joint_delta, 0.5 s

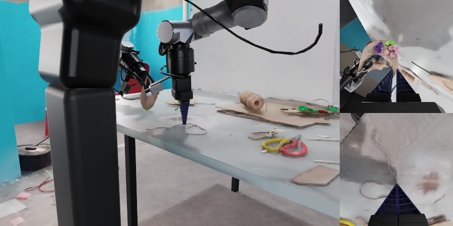R joints -71 -47 86 -123 -58 79 -138, 248 -102 14, 0 0 -100, 55 83 0, 2. L joints -20 52 -21 -83 116 73 -41, 325 139 77, -4 -85 -52, 72 33 -61, 12. Camera -375 -754 248, 64 74 -22, 76 -65 0

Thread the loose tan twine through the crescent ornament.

R488486466500445504508498 L500500500500500500500488
